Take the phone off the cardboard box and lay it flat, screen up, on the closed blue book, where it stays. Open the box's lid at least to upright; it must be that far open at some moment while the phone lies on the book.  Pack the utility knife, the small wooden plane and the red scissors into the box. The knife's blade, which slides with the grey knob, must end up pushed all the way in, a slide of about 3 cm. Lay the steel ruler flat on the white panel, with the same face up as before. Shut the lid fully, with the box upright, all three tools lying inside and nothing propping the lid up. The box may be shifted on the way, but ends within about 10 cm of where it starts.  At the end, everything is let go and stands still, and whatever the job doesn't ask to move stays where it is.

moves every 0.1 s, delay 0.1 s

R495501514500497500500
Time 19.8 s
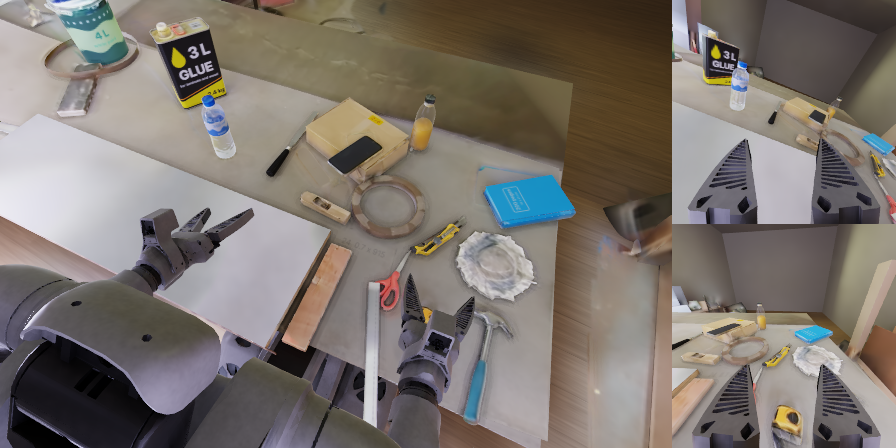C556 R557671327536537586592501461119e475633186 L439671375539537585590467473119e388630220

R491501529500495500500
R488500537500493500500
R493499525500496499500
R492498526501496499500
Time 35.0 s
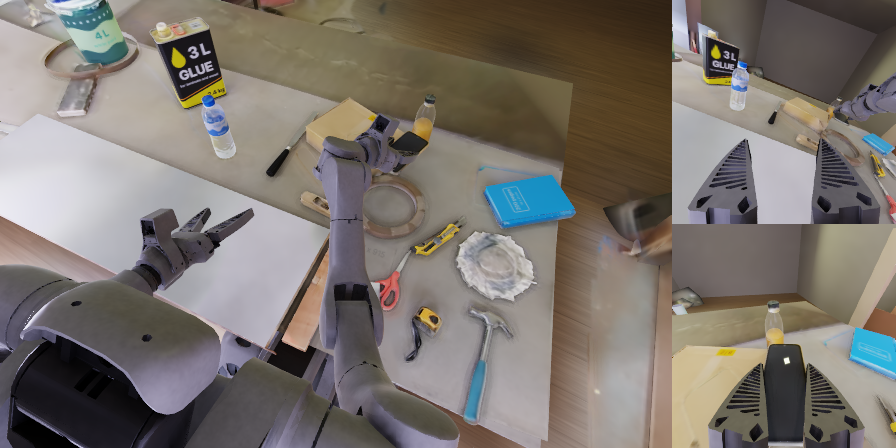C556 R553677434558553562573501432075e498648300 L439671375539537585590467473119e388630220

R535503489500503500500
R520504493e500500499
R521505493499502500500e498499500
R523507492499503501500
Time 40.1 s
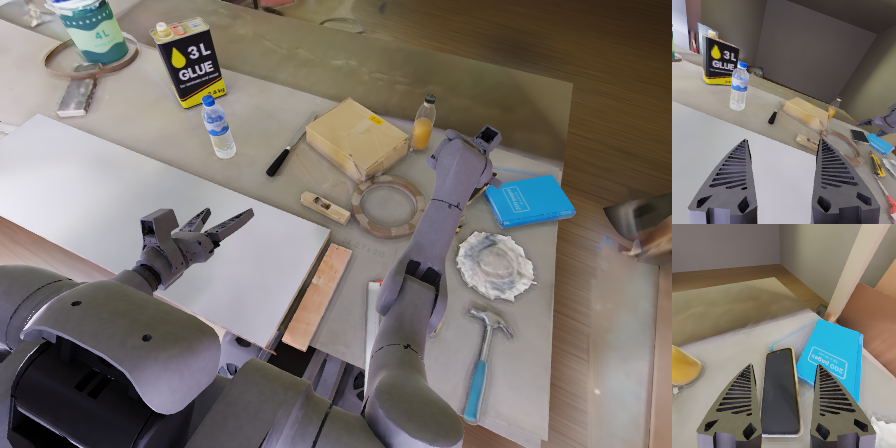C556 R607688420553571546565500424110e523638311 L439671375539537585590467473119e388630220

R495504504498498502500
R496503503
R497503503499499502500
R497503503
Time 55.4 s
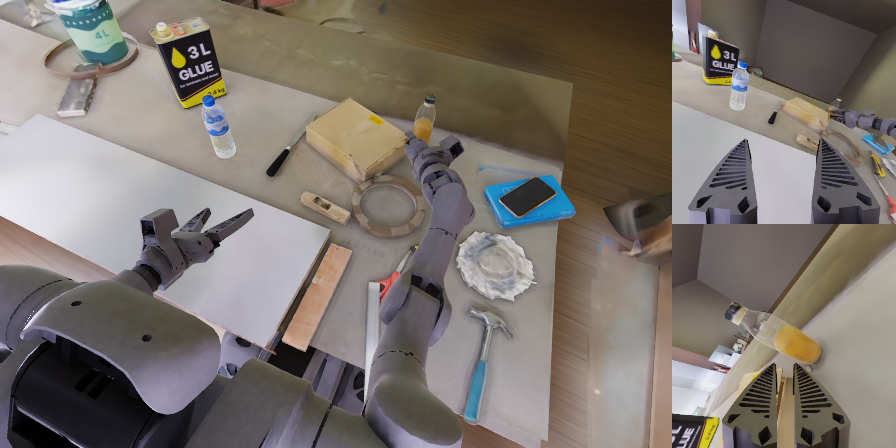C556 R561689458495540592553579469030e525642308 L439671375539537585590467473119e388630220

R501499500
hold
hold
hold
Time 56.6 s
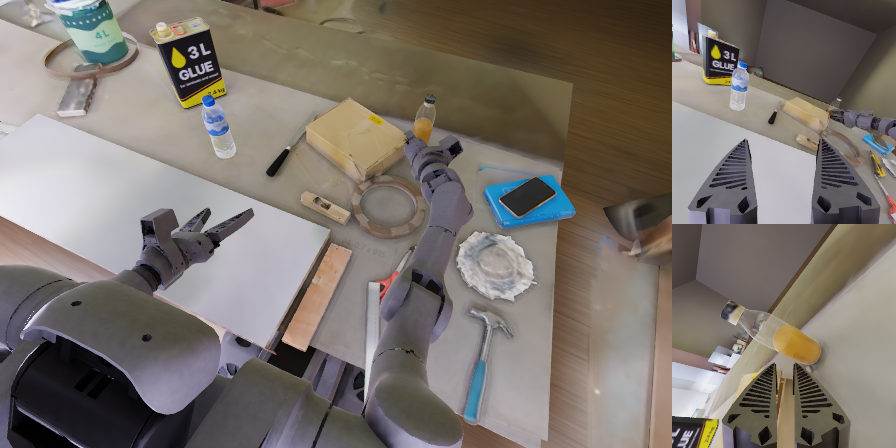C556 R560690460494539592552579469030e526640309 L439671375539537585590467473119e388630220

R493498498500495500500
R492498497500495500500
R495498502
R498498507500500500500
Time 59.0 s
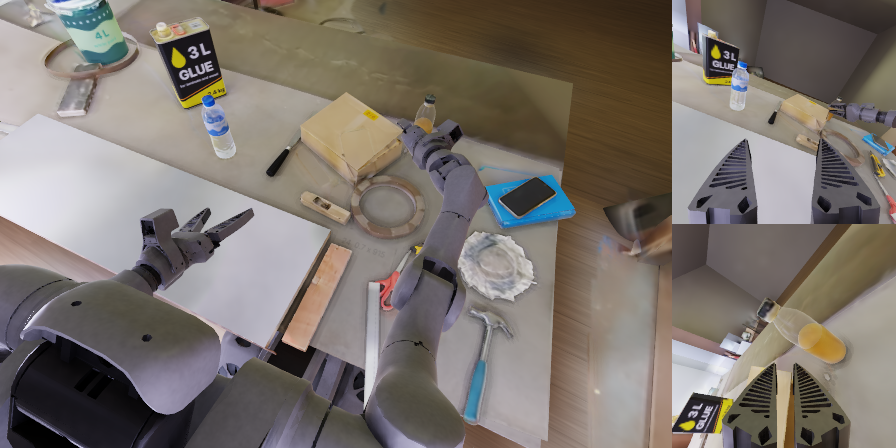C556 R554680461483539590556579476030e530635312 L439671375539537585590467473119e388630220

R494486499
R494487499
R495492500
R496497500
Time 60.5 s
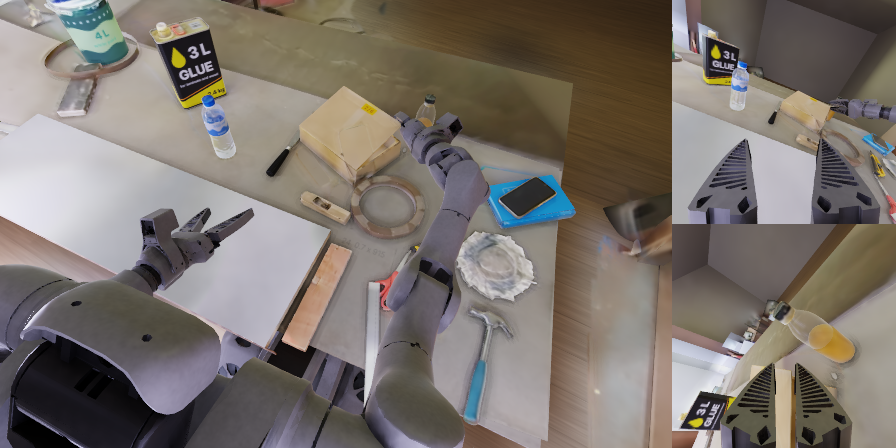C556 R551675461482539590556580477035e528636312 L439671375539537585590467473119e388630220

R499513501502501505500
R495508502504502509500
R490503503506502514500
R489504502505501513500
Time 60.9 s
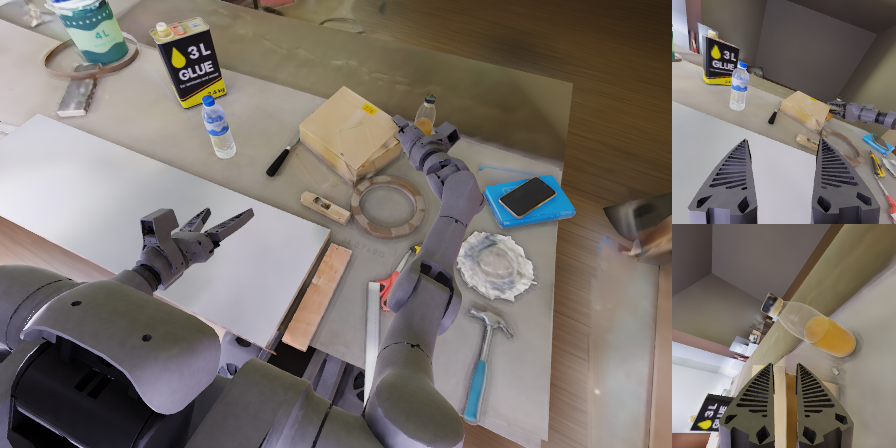C556 R549679461479533592546586480040e529636311 L439671375539537585590467473119e388630220

R492503501504501510500
R495500502503501507500
R497501501502501504500
R499492500508504500491
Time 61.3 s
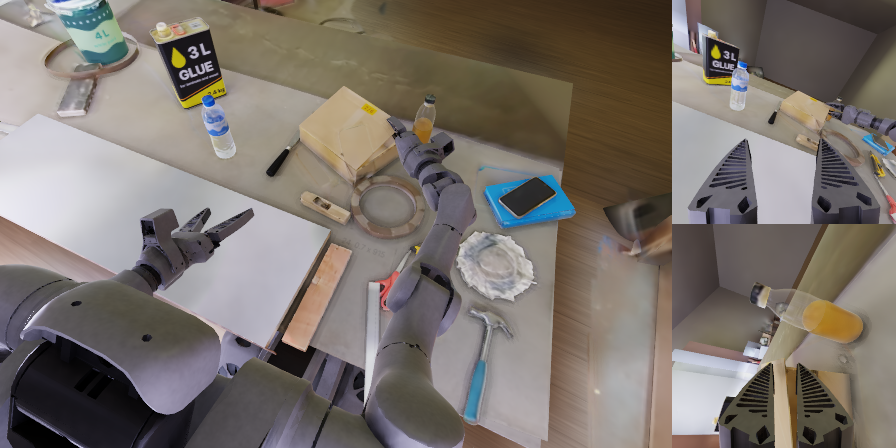C556 R546681461476525594534593484040e528637310 L439671375539537585590467473119e388630220

R500484498514507496491
R496487495515508495500
R496488494516508495500
R494485493516504494500
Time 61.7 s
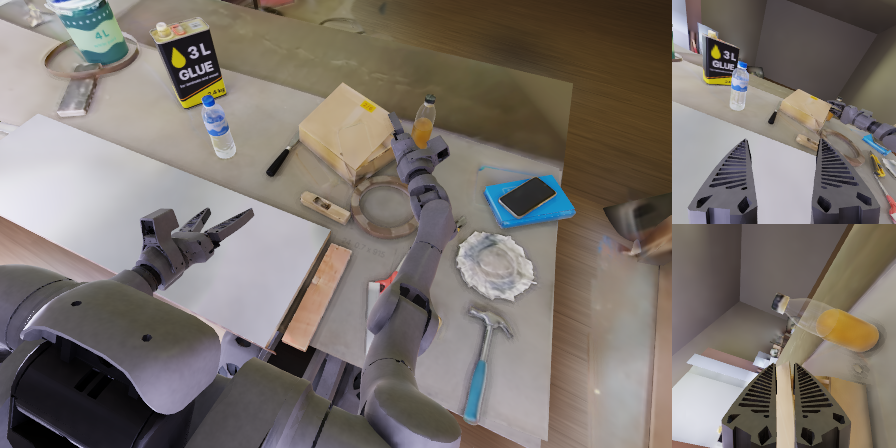C556 R546674461485507599537593499031e520646305 L439671375539537585590467473119e388630220

R493481492515500492500
R491480491512495489500
R491481489510491488500e519503496
R492481489508490487489e523500498
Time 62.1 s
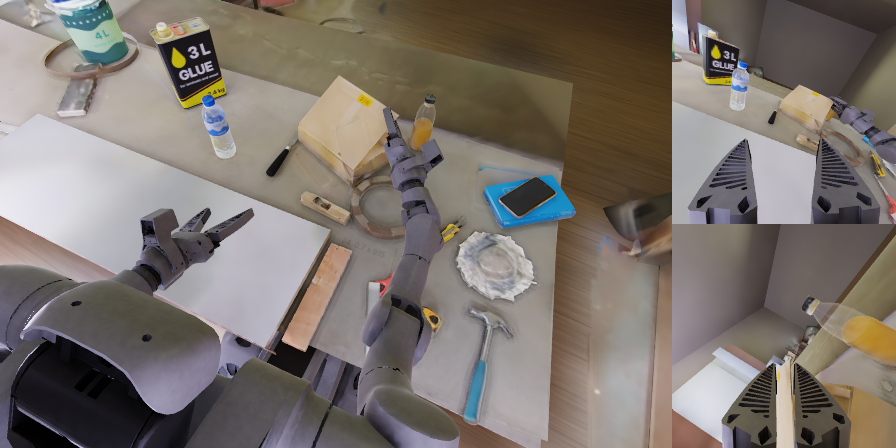C556 R540665457481489598547586519031e519650301 L439671375539537585590467473119e388630220

R497481489507491486489
R492480489507490485485
R491482489507490485490
R492483489506490485500
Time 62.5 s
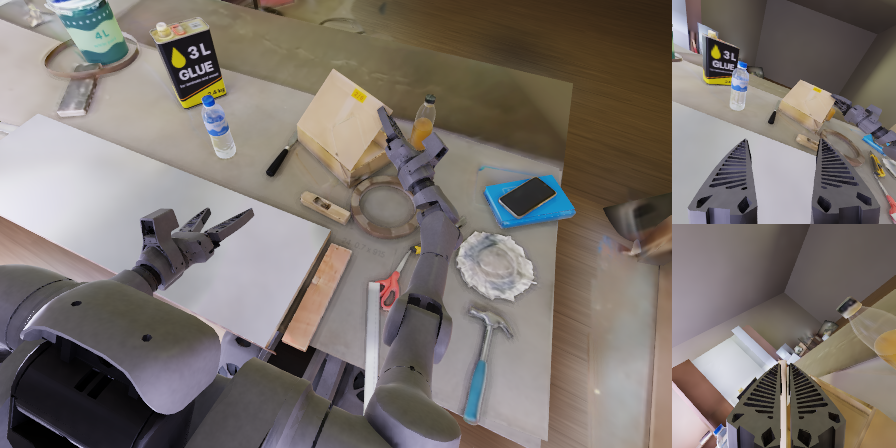C556 R535658452464484592558574535011e527649301 L439671375539537585590467473119e388630220

R491485489505490484500
R491485488505490484491
R492486487505491483491
R493489487504493482500
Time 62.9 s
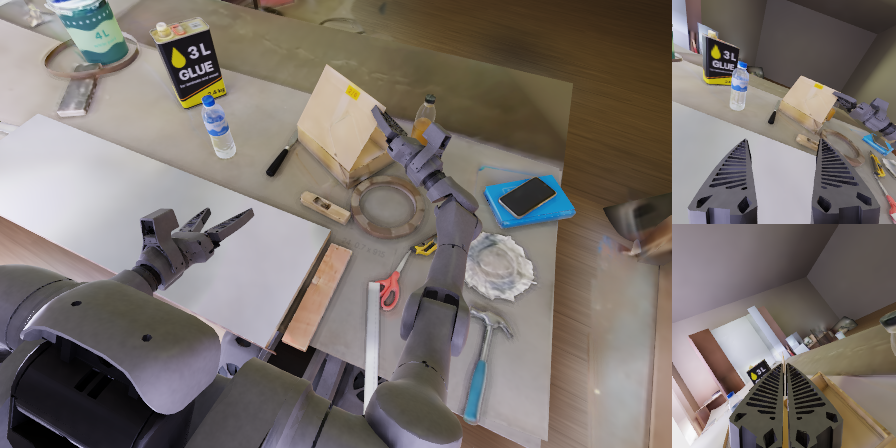C556 R529653447447487584565557550004e534647302 L439671375539537585590467473119e388630220

R493490485504494481500
R491494483503495481500
R491498483502496481497
R490500484503498481497
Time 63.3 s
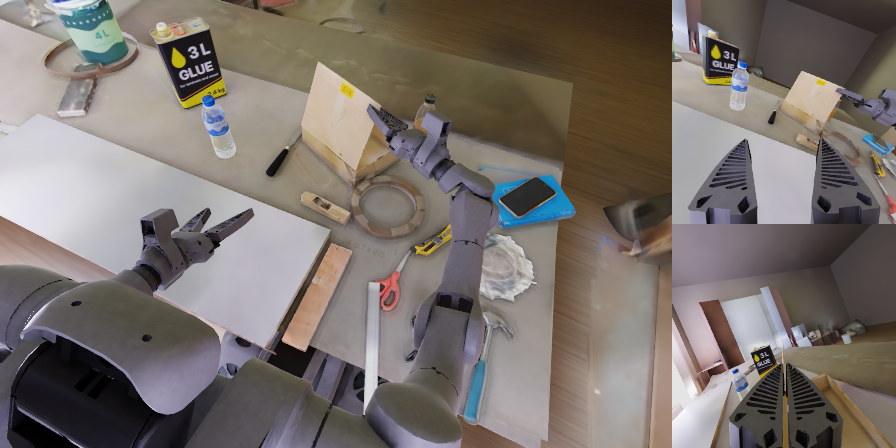C556 R524647441438497578573536558003e539648298 L439671375539537585590467473119e388630220

R489501485503499481497
R488504484503499481497
R489505484504500481497
R489506485504501481497
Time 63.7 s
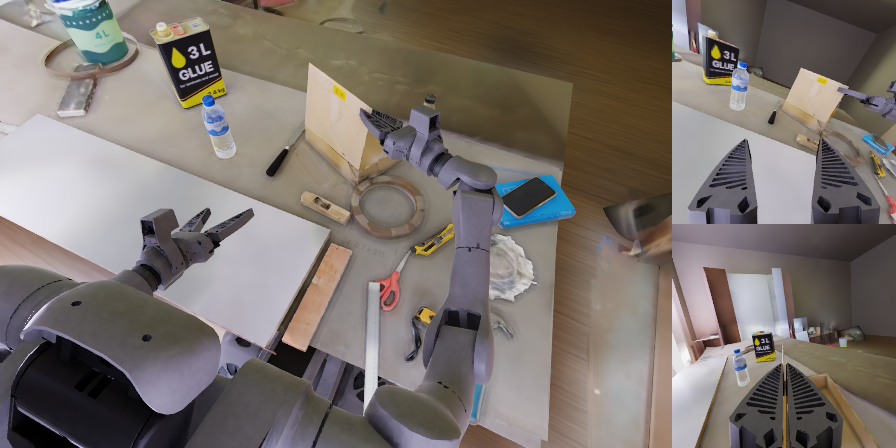C556 R519646435438509578578513561003e543653290 L439671375539537585590467473119e388630220

R487507484504501481497
R487509484504501482497
R488510485504502482497
R493509490502501489497
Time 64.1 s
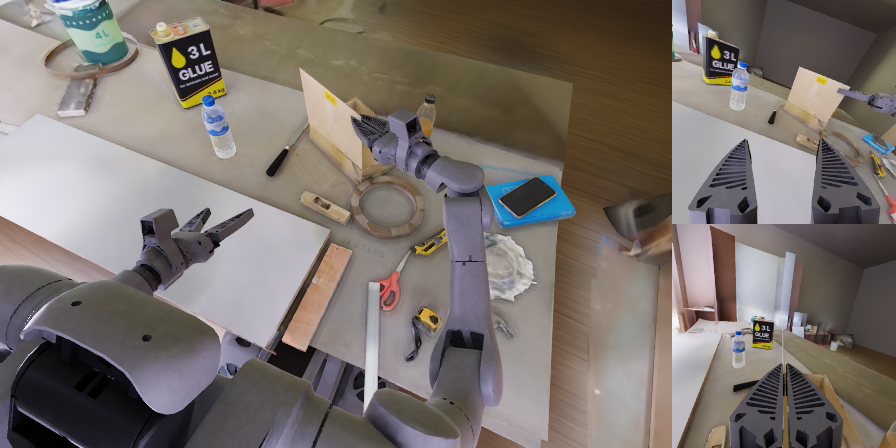C556 R513646429442519580579488560003e545657282 L439671375539537585590467473119e388630220

R495509492501501491497
R494510492502502490497
R494510492502502490497
R496509494501501493497
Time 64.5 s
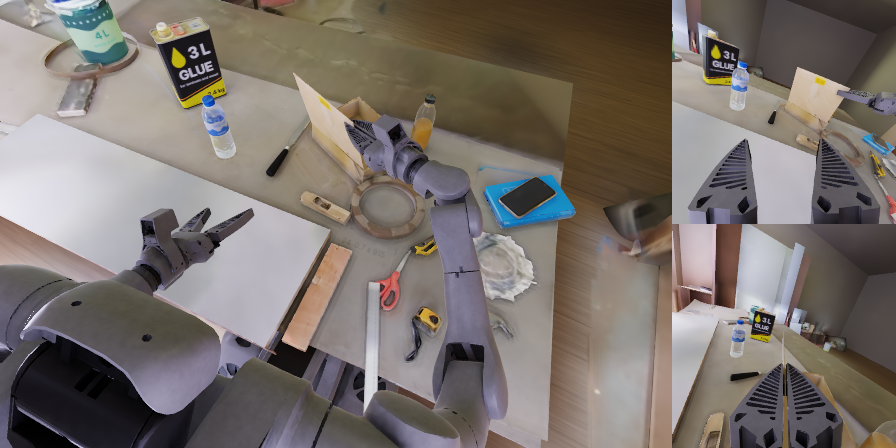C556 R509648425447523582577474558003e546659277 L439671375539537585590467473119e388630220

R498508495500501494497
R498508495500501494497
R498508496500501495497
R498507496500501495497
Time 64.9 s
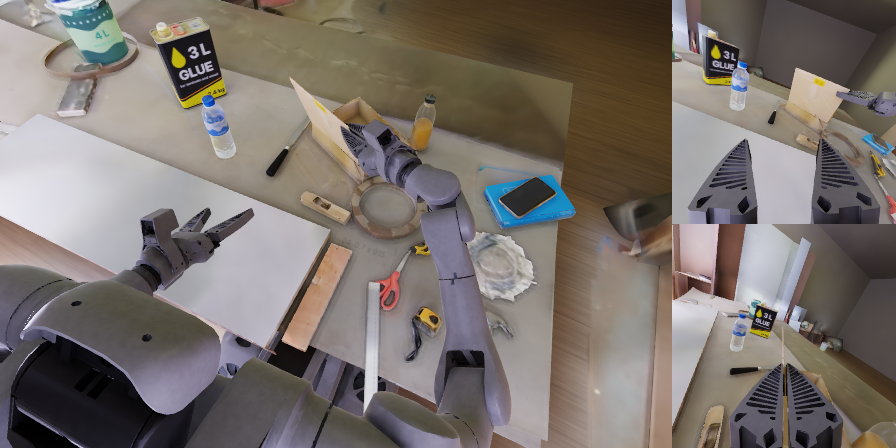C556 R507649424450526582576467556003e547660274 L439671375539537585590467473119e388630220

R499507497500501496497
R500507497500501496497e497503496
R499507497501501496497
R499505498500500498529
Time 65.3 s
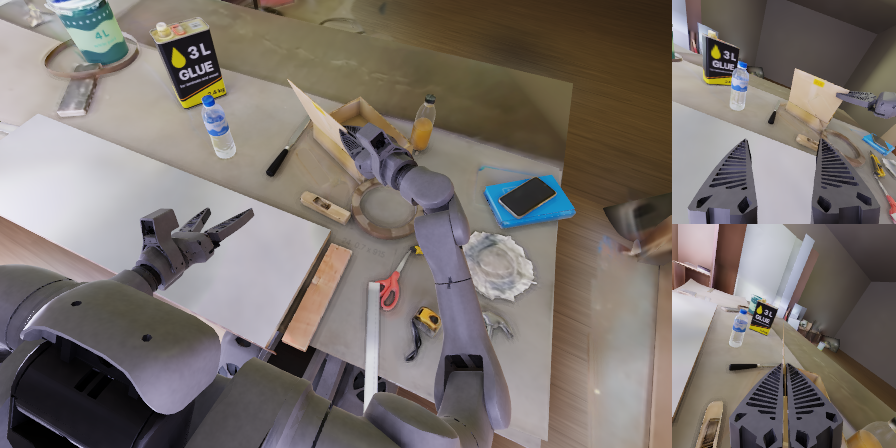C556 R506650422452527584575462555003e547660273 L439671375539537585590467473119e388630220

R500505499499500499529
R500504499499500499519
R500502500
hold
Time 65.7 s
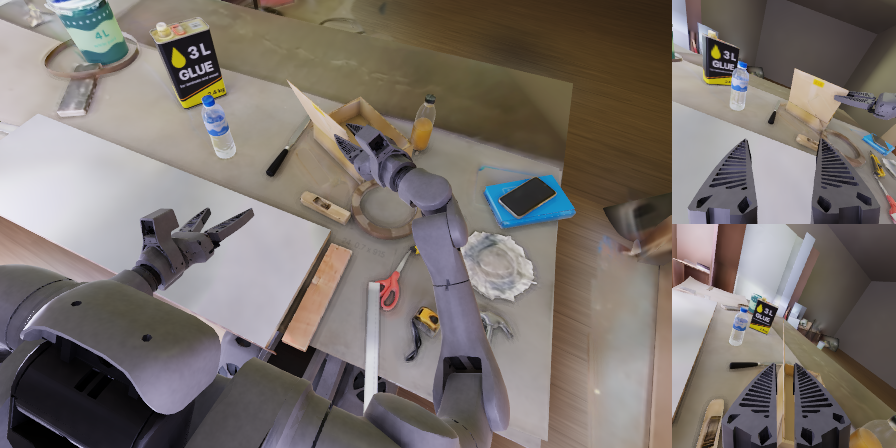C556 R506651422453528584575462555030e546661272 L439671375539537585590467473119e388630220

hold
hold
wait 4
R507497487
R515493475
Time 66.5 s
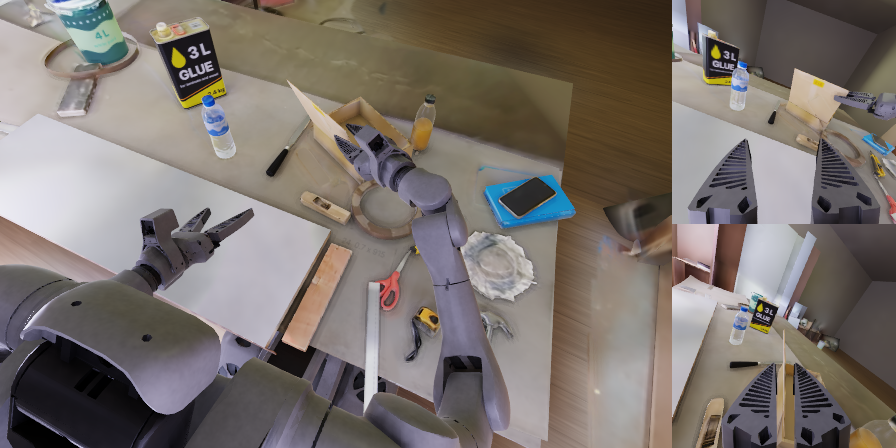C556 R507651421453528584574461555031e547661272 L439671375539537585590467473119e388630220

R514495473
R517505474495506502500
R523510475491512504500
R515510483493508503500
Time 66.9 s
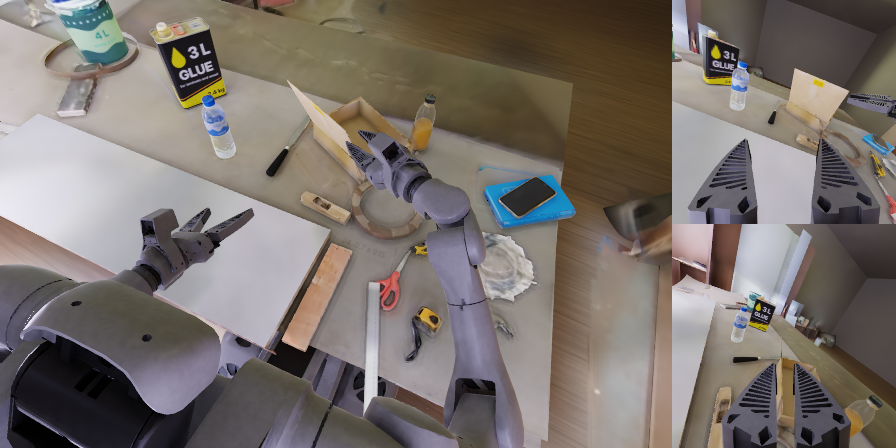C556 R515649412457531585578464552031e550662265 L439671375539537585590467473119e388630220

R512512488493509503500
R518515489491514505500
R519517488489515506500
R518517488489515505500
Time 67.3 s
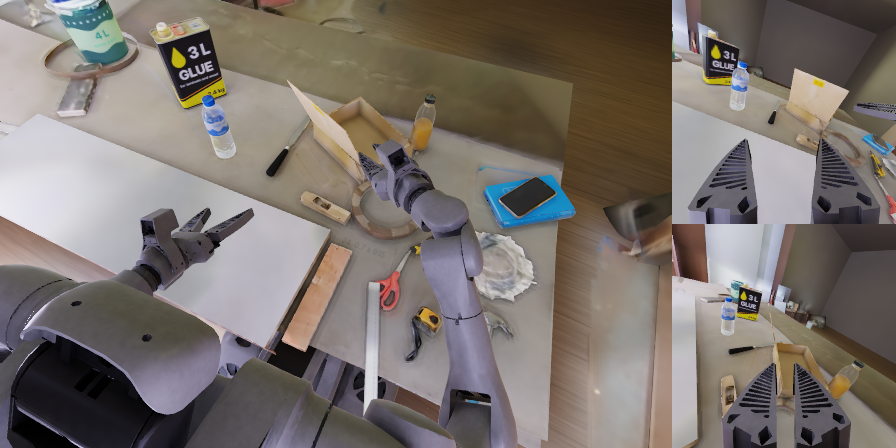C556 R522654407470539587587474541031e547663263 L439671375539537585590467473119e388630220

R514510491492512504500
R510505494495509503500
R511505496495509503500
R511505496495508503500
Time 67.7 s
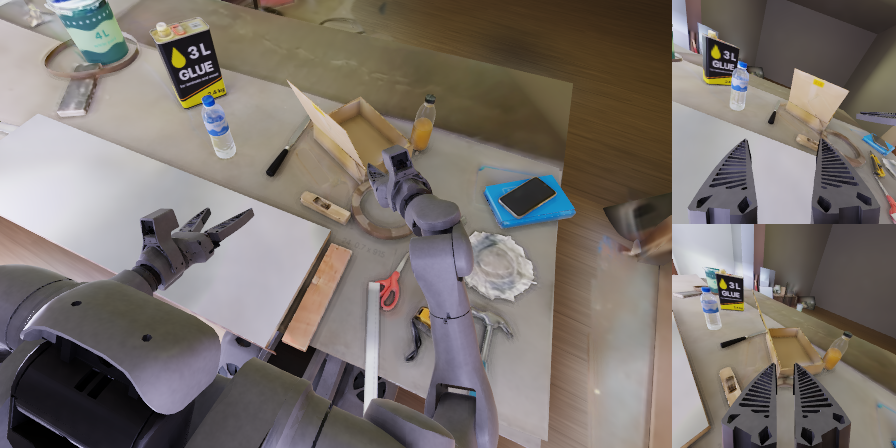C556 R529660403483549586594483529031e543664267 L439671375539537585590467473119e388630220

R509504495495508503500
R517506495494510501500
R522507493493511500500e537477506
R524508492492512501500e529480507
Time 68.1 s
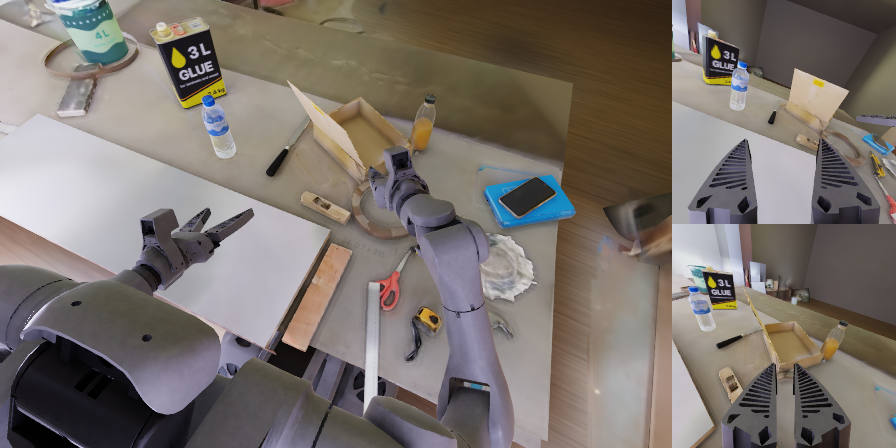C556 R530662402487552584597488522031e548661269 L439671375539537585590467473119e388630220

R524508492493512501500e520484508
R523507494493512501500e511489509
R519506496494510502500
R514504497496509502500
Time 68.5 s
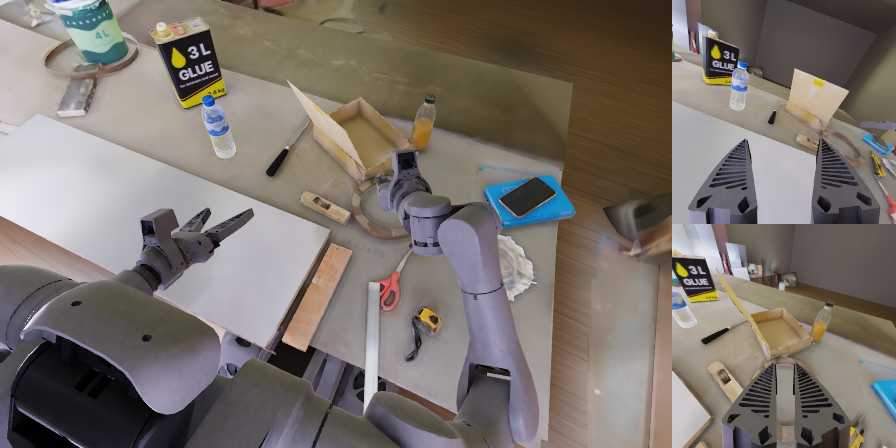C556 R537667399498561579599492509031e556655272 L439671375539537585590467473119e388630220

R510506496496508502500e505495505
R509506496495507503500e545468489
R517504497495509502500
R533497498497512499500
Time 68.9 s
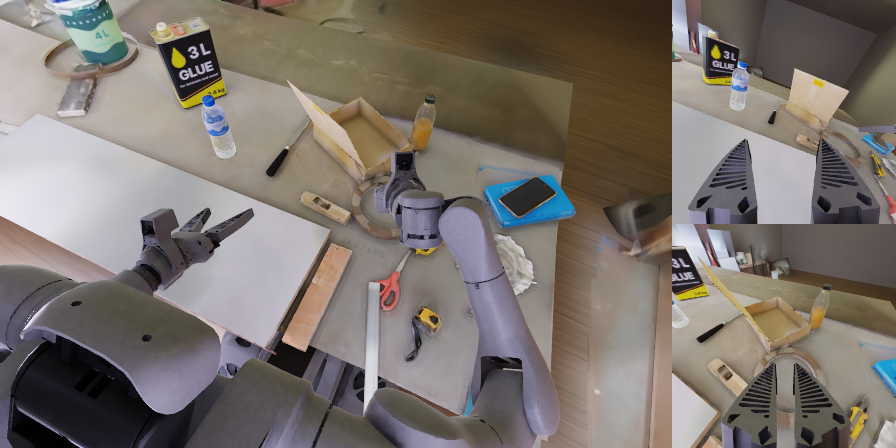C556 R537672396501568573600498501031e563649272 L439671375539537585590467473119e388630220

R529493499498511500500
R526491501498510501500
R523490502498510501500e526445503
R520490502498510500500e520446506
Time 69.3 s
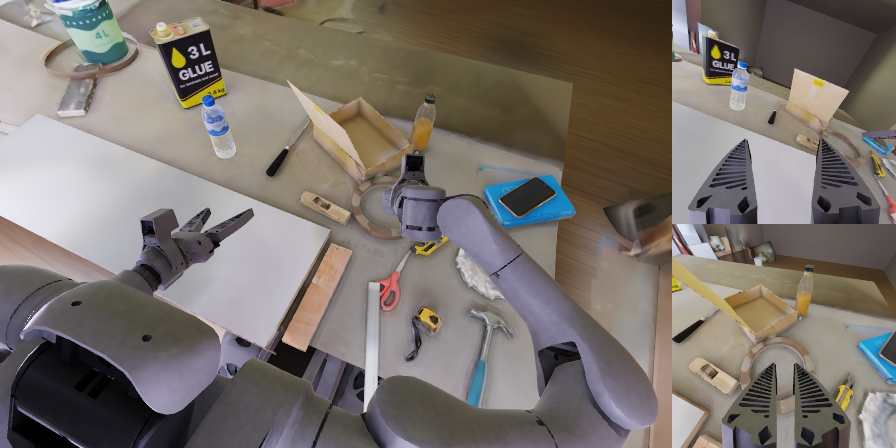C556 R544678392509575566599499488031e579628269 L439671375539537585590467473119e388630220

R521482507500510500500
R518482507501510501500
R517489503500510501500
R516491502499509501500
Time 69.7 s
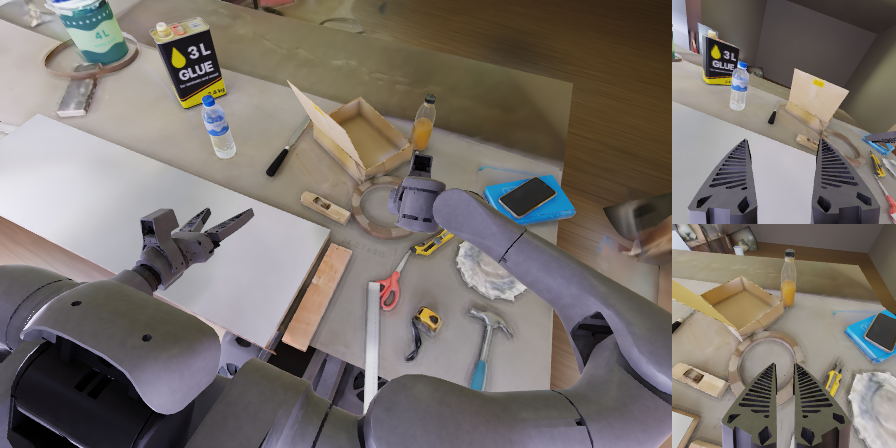C556 R550680390516579560597500475031e585610271 L439671375539537585590467473119e388630220

R518494499499513501500
R521501493498518501500e499445517
R523490498502519499500e496443521
R522488501505519498500
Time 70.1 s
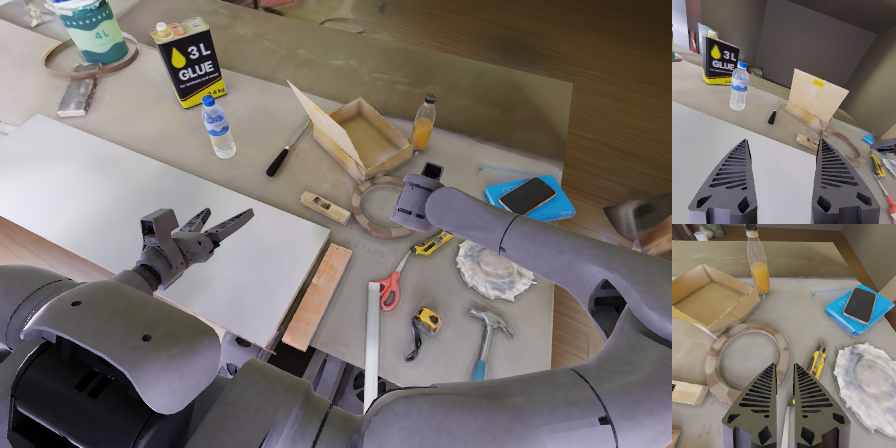C556 R558686384526583550589499454031e585594275 L439671375539537585590467473119e388630220

R518494495505518498500
R517502488504518497500e485467527
R515503488504517497500e483473530
R512501492504514497500
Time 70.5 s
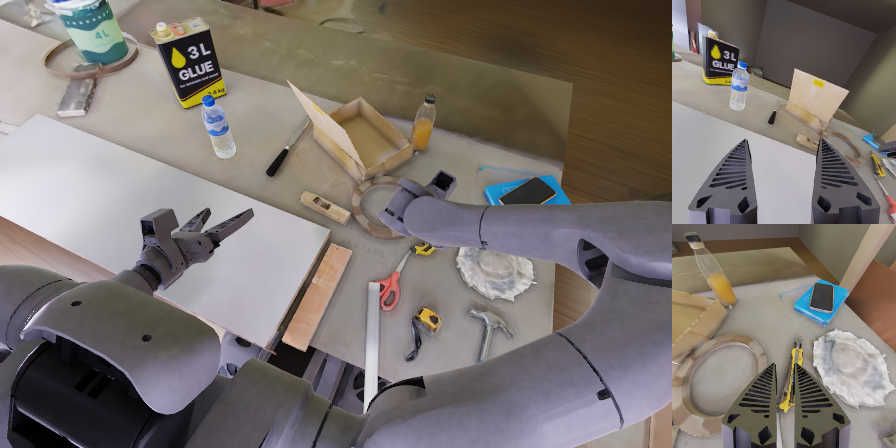C556 R568687378542580544573500431031e582581283 L439671375539537585590467473119e388630220

R508503494503510498500
R504512492501506499500e490497516
R501515493499503500500e490496515
R499510499500502500500
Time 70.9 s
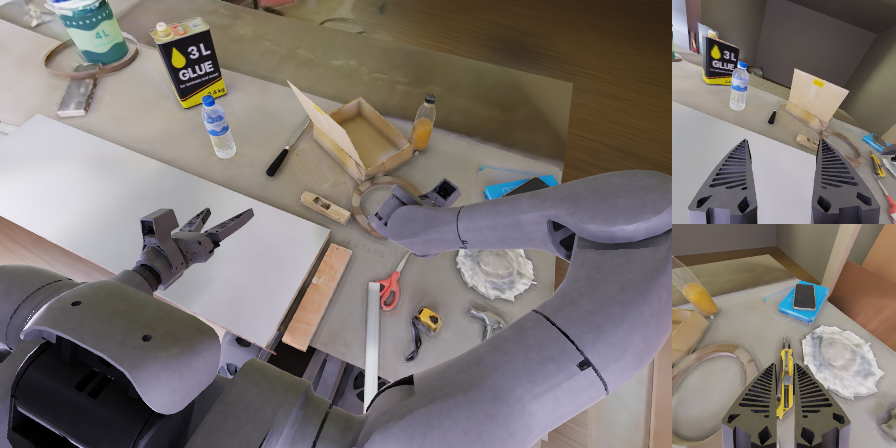C556 R571690376549577541563501423031e577577290 L439671375539537585590467473119e388630220

R501507500
R500510497e491496511
R499509497e490493512
R499502502501501499500
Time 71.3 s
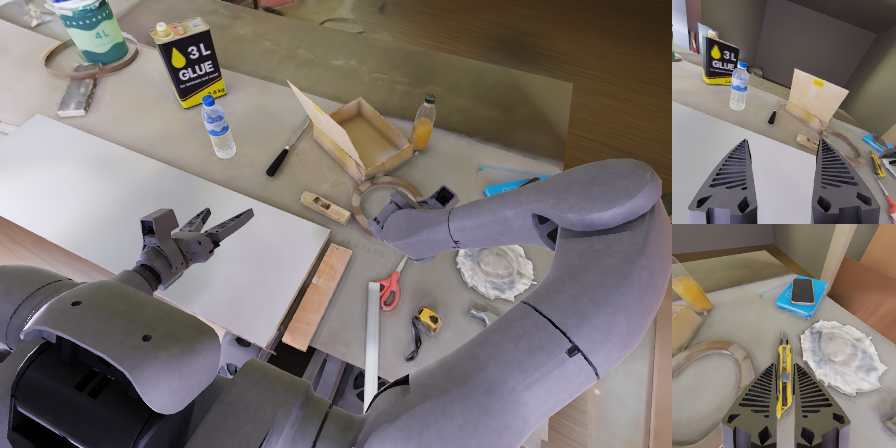C556 R572693375549578540562501422031e575577294 L439671375539537585590467473119e388630220

R501504500
R500508497
R500507497
R499504498e496499505
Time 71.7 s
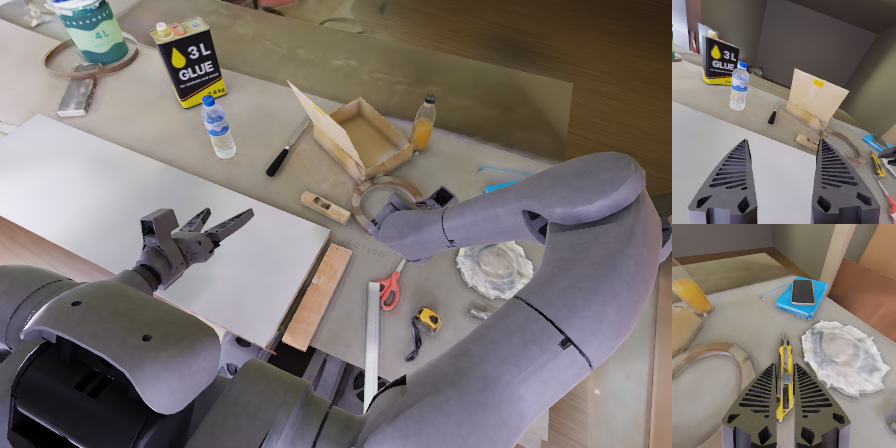C556 R572694375550577540561501421031e574577296 L439671375539537585590467473119e388630220

R499502499e496498505
hold
hold
hold
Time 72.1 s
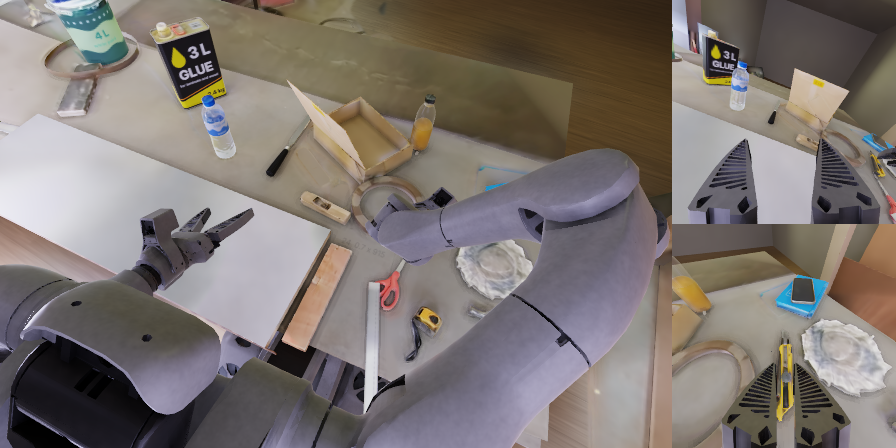C556 R572695375550577540561501421031e573576297 L439671375539537585590467473119e388630220

hold
R500503499500502500469
R501505500500502500469
R500507499499502500490
R499506499
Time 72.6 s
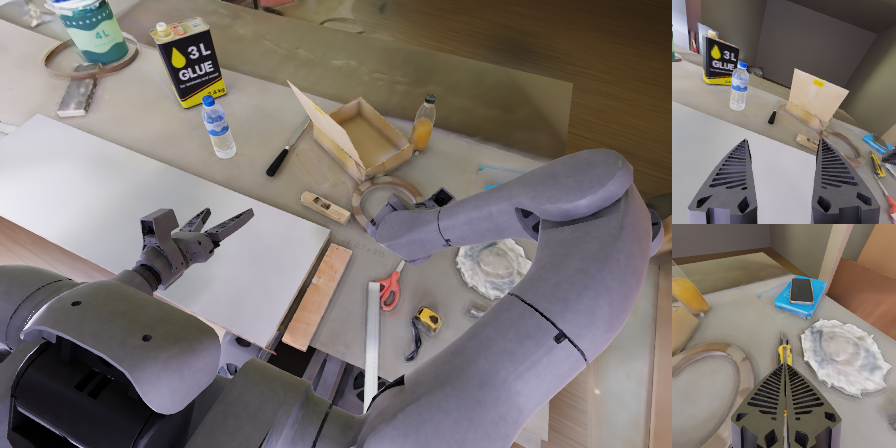C556 R573696375551577539560501420000e572577297 L439671375539537585590467473119e388630220

R499507499
R499507498500502500500
R499506499
R498506499
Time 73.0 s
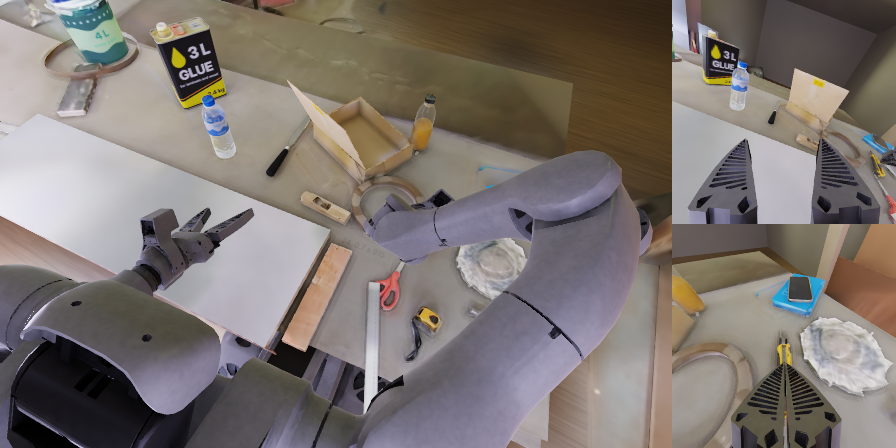C556 R573697375552576538558501419000e572579299 L439671375539537585590467473119e388630220

R498506499
R498505499
R498505499
R498505499
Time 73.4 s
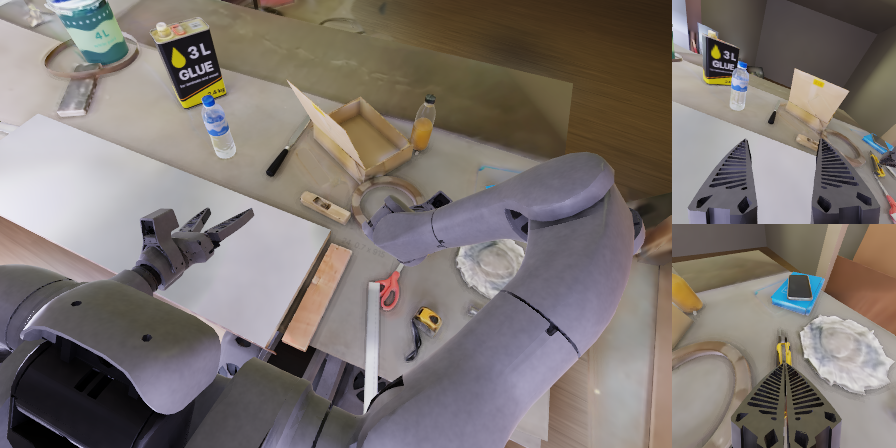C556 R573699375552577537558501418000e572580299 L439671375539537585590467473119e388630220

R498505500
R498505500
R500500500
R500500500500500500500
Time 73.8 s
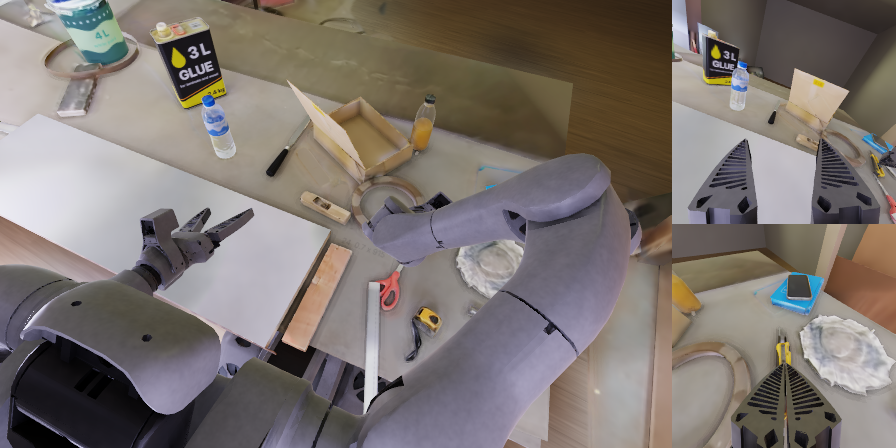C556 R573700375553576538557501418000e571581300 L439671375539537585590467473119e388630220

hold
hold
R499502499
R499502499
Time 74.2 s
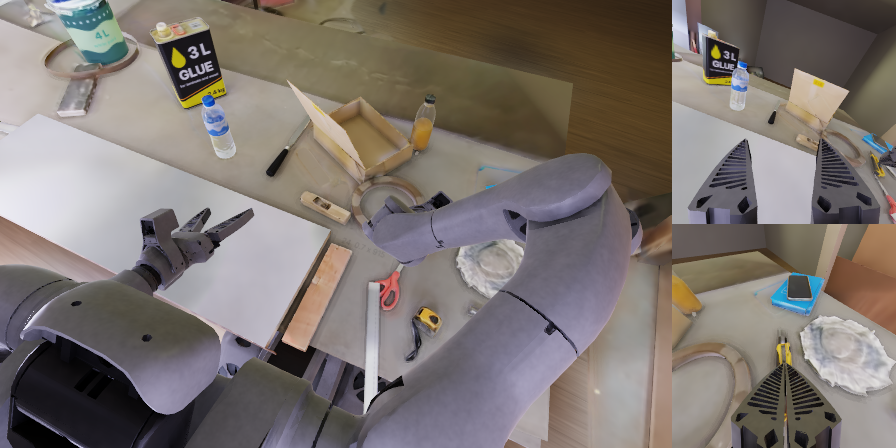C556 R573699376553576538557501418000e571581300 L439671375539537585590467473119e388630220

R498505498
R496508497499499501500
R494507495
R491507492
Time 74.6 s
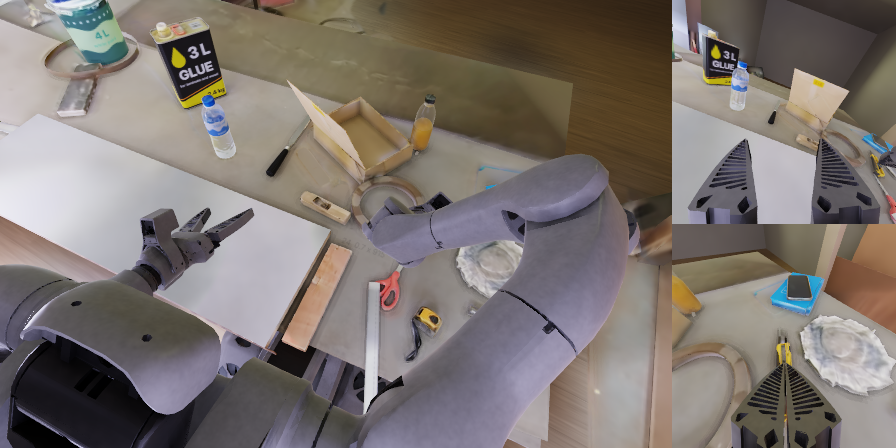C556 R573700376553576538557501418000e571581300 L439671375539537585590467473119e388630220

R489506490
R488506489
R488506489
R488506489
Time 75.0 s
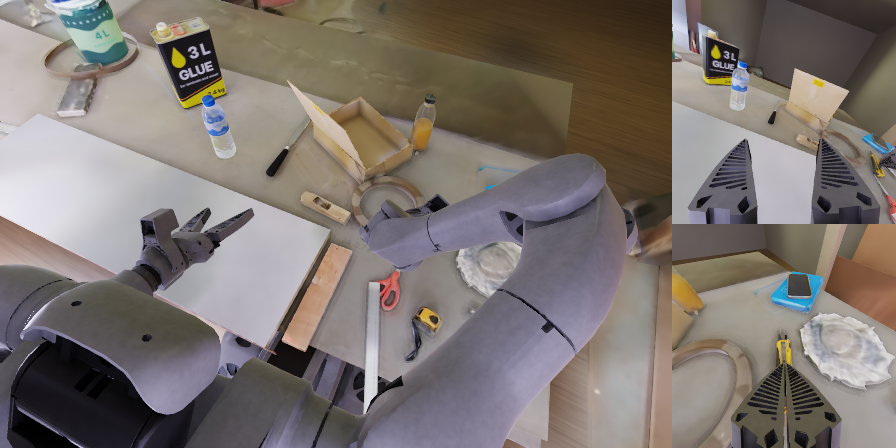C556 R571700374553576538557502418000e571581300 L439671375539537585590467473119e388630220

R488506489
R489506489
R489506489
R488506489
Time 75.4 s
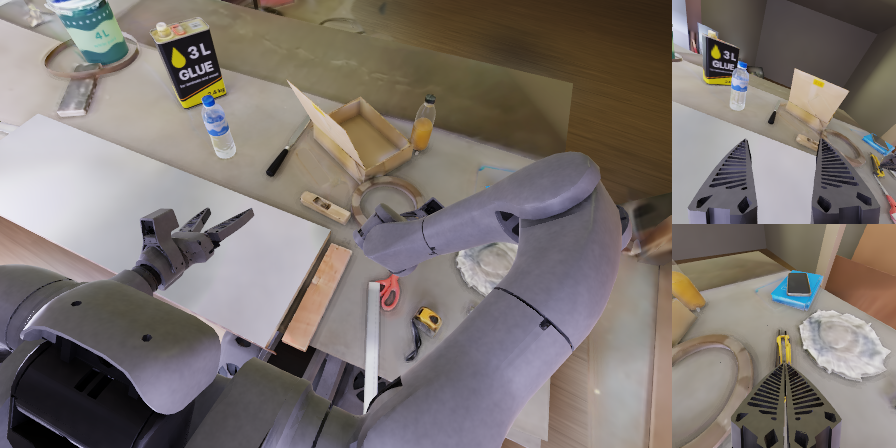C556 R569700372553576539557502418000e570582301 L439671375539537585590467473119e388630220

R488507489
R488507489
R490506490
R491507490497499501500
